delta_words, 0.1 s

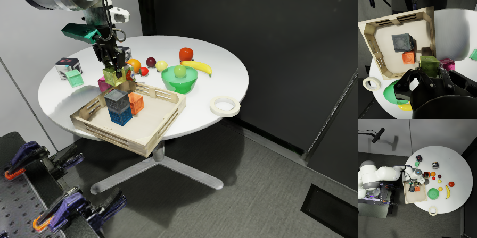R -237 350 662, 1 100 -2, -81 2 58, 48. Camera 483, -1 65 76, 100 1 0

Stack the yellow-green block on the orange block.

R right 28 near 20 tipaway 1 ccw 2 close 39
